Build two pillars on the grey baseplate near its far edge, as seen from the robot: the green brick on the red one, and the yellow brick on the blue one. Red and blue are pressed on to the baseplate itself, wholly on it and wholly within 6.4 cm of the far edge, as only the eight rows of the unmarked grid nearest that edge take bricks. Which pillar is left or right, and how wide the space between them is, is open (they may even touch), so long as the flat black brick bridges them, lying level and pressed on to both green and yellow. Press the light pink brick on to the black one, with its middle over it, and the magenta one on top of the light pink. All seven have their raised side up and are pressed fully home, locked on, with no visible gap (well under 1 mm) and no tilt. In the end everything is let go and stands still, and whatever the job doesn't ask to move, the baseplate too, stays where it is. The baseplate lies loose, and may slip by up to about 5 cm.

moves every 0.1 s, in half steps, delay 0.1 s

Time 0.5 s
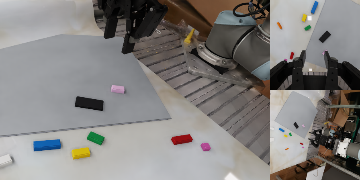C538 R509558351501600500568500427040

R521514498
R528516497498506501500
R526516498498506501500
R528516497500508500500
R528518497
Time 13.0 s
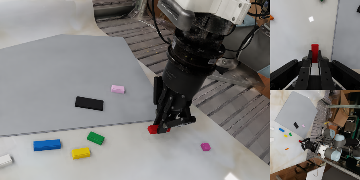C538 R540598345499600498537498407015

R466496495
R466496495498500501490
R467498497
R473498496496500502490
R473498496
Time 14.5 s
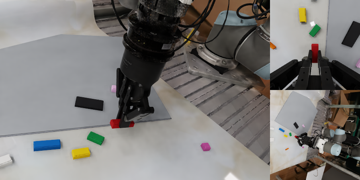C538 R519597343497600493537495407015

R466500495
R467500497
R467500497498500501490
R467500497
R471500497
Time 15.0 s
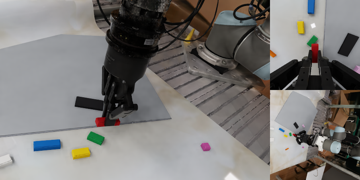C538 R512596342496600491537494407015

R471500497498500501490
R471502497
R466500495496500502490
R466500495
R467500497
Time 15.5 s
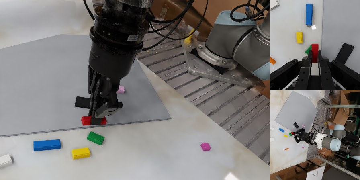C538 R505596341495599490537492407015

R466502495498502501490
R469502496
R473502496496500500490
R473502496
R471502497
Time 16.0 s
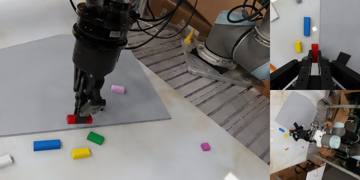C538 R498597340494599488536491407015

R467504497498502501490
R467502497
R466504495
R466502495498500501490
R467504497
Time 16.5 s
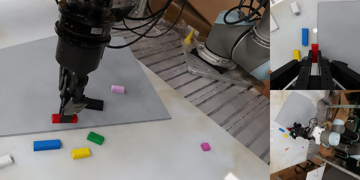C538 R491597339494599487536490407015

R472502499
R471502497498500501490
R471504497
R466506495496500502490
R469506496
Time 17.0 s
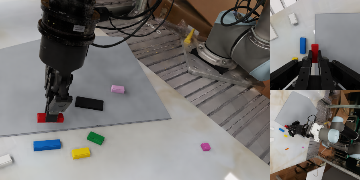C538 R484598339493599485536489407015

R471506497
R473504496
R476504497498500501490
R478504498
R479504500
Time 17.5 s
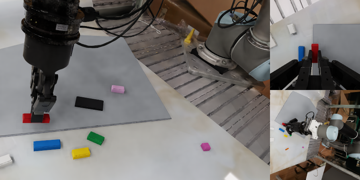C538 R478598338492598484536488408015

R487504500
R488504499497502499490
R490508498
R486508498
R488508499
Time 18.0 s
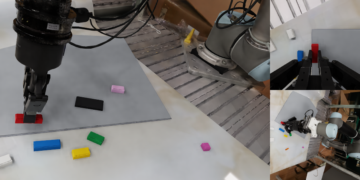C538 R475599337492598483535487407015

R488506499
R490506498498500501490
R490504498
R491504500
R494508501
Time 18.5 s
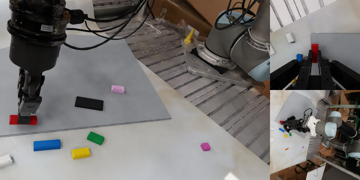C538 R473600337491598482535486407015

R493506499
R493504499
R493502499
R493502499498500501490
R493504499
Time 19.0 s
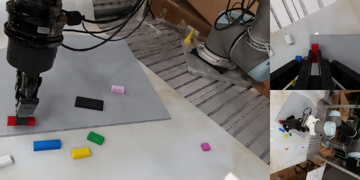C538 R472601337491598482535486408015

R494504501
R496506502
R496504500
R495504498
R493504499
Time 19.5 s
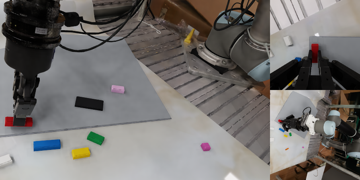C538 R471602337491598482535486408015

R494504501
R496502500
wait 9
R498504501
R499508503
R501508502
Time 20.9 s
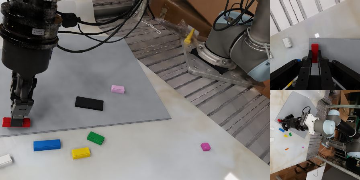C538 R470603337491598481535486408015

R504510503
R503510501
R503510501
R502506499
R502506499
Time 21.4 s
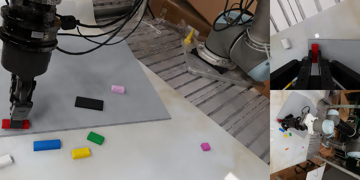C538 R469604337491598481535486408015

R503506496
R503504496
R503504496
R503504496
R504504495
R504504495501500502490
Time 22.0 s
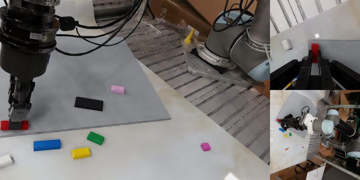C538 R469604336491598481535486408015

R504504498
R502504499
R502504499
R502504499504500498490
R502504499506500499490
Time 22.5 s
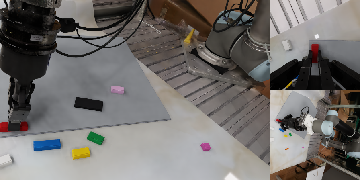C538 R469604335490598481536486408015

R503504496509500500490
R504506498516500501490
R504508498521502500490
R504508500520500496490
R504508500516498492490
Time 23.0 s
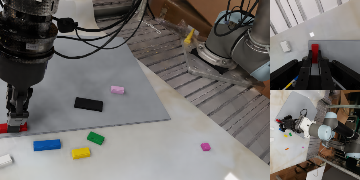C538 R469605335490599492535496406015

R504508500510496488490
R504508500508496489490
R505508502505500488490
R505508502504502491490
R505508502502502495490
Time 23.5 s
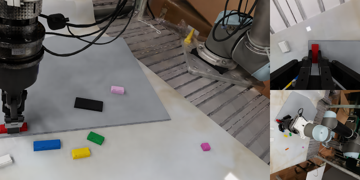C538 R469605335497600499536500407015

R505508502
R505506502
R505506502
R505508502
R505508502
R505506502
R505506502
R505494502
R505480502
R504482503496500500490
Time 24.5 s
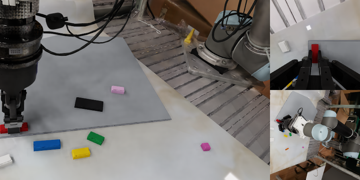C538 R469605335499600500536500407015

R498486501488500507490
R497494504484500508490
R499494503486500507490
R500496504487502505490
R500496504485502506490
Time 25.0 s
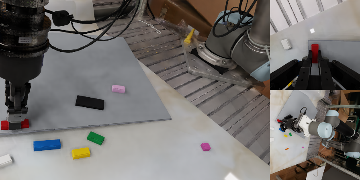C538 R469603336495599491536493407015

R498496505486502507490
R498496505486500507490
R500496504491500505490
R501496502495500503490
hold
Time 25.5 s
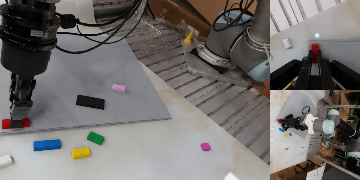C538 R469603337491598481535485408015

hold
hold
hold
hold
hold
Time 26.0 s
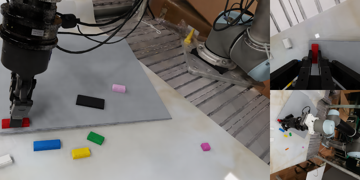C538 R469603337491598481535485408015

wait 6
R505502504
R508506507
R509506509
R508506507
R505502504
R503506501
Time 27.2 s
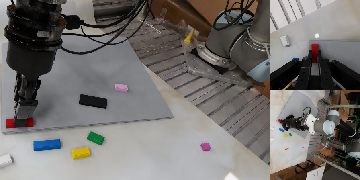C538 R471604338491598481535485408015

R500506500
R500508500
R499506498
R498506496
R498504496
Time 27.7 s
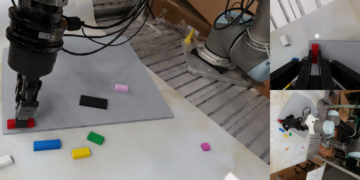C538 R471604338490598481535485408015

R498504496
R499504494
R501504493
R502504495
R502504495502500499490
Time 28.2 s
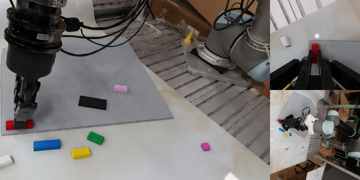C538 R471605337490598481535486408015

R500504496
R498504496
R498504496
R498504496502500499490
R498504496506500499490
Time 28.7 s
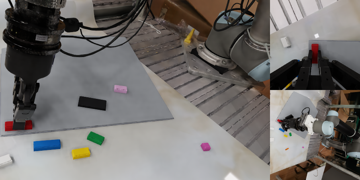C538 R471605337490598482535486407015

R501506497510500502490
R501508497516502501490
R504508498521502500490
R504510498520500494490
R504510500515498490490
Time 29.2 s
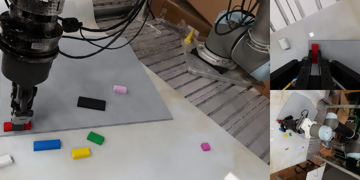C538 R470605336489599493534497406015

R504512500509496486490
R504512500507496487490
R504512500505498488490
R505512502503502489490
R504512500503502492490
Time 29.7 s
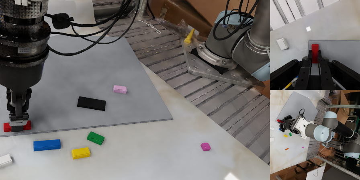C538 R470605336497600499536500407015

R504510500
R504510500
R504510500
R504510500
R504508500
R504508500
R504508500
R504496500
R504482500
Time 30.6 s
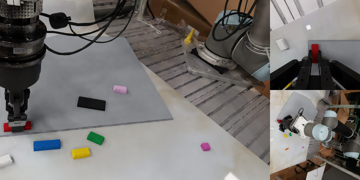C538 R470605336499600500535500406015

R503482501494500501490
R500488500489500506490
R501498502486500507490
R502500504487500505490
R499500503488500504490
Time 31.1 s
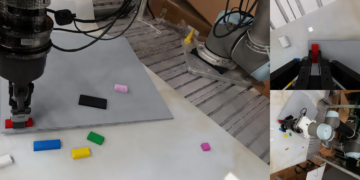C538 R471603337496600494535496407015

R499500503488500504490
R499500503489502506490
R500498504487502505490
R500498504488500504490
R502500504488500504490
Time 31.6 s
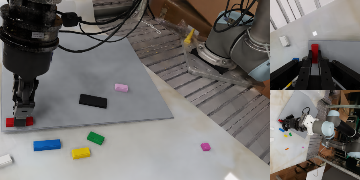C538 R471603338492599485535488407015

R501500502493500504490
hold
hold
hold
hold
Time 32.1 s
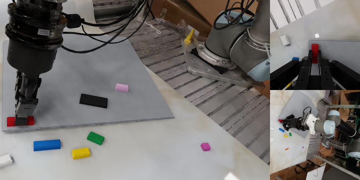C538 R471603338490598481535485407015

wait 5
R504502503
R505504506
R507506510
R506506508
R505508504
R501508502
R501506502
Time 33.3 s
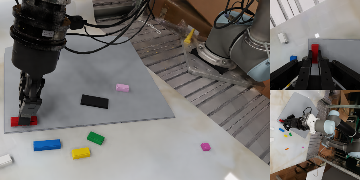C538 R472604340490598481535485408015

R500506500
R501506497
R501506497
R500506496
R500506496
R502506495
R503506496502502499490
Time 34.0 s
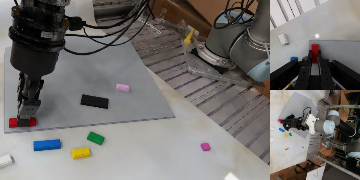C538 R472605339490598480535485408015

R503504496
R501504497
R499504498
R499506498503500501490
R499506498
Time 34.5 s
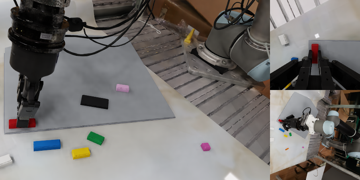C538 R472605338490598481534486407015

R501506497507500501490
R501506497511500499490
R502508499518502500490
R502508499520502499490
R503510501520500494490
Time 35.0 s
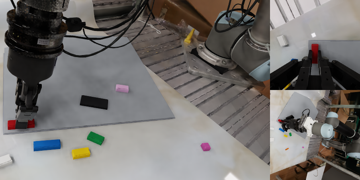C538 R471605338489599489534493406015

R504510500515498490490
R504508500510498488490
R504508500508496489490
R505510502506498490490
R504510503504500491490
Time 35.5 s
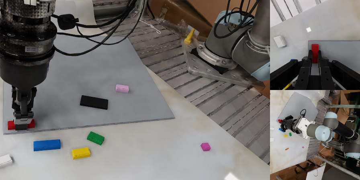C538 R471605338496600498535500406015

R504510503503502494490
R505508502
R505508502
R504508503
R503508501
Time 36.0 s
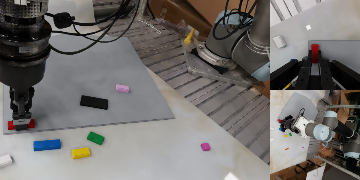C538 R472605338498600500535500406015

R504508503
R504508503
R504508503
R503508501
R504508503
R505510502
R505510502
R505510502
R505510502
R505510502
R504506503
R504504503
R503498501
R500494500
R497494499
hold
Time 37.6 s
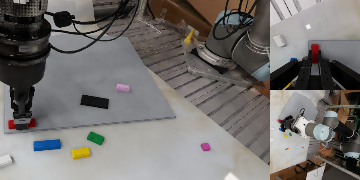C538 R472605338499600500535500406015

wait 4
R500496500
R500490500
R501490502495500503490
R501492502487500505490
R504496503483500507490
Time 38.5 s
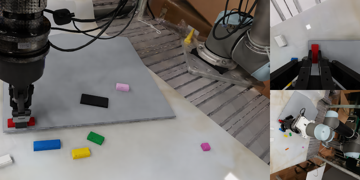C538 R472604338498600498535499406015

R504496503483502507490
R504498503486502507490
R502496504486502507490
R502496504488500507490
R503496505488500507490
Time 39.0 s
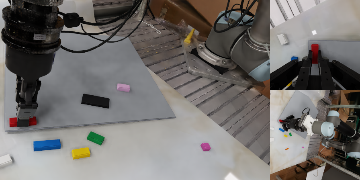C538 R472604339493599487534490407015

R502498504489500506490
R503498501493500504490
hold
hold
hold
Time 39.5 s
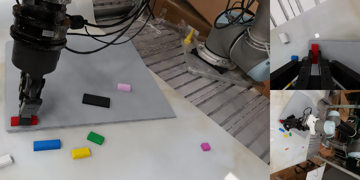C538 R472604339490598481535485407015

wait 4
R498502501
R498504501
R501506502
R503508501
R501508502
R500508500
R500510500
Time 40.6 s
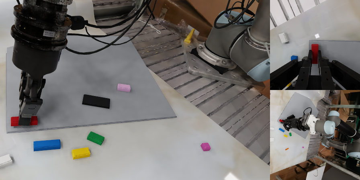C538 R472604339490598480535485407015

R502510499504500498490
R502508499
R502508499509500500490
R500508500510500502490
R500508500516500501490
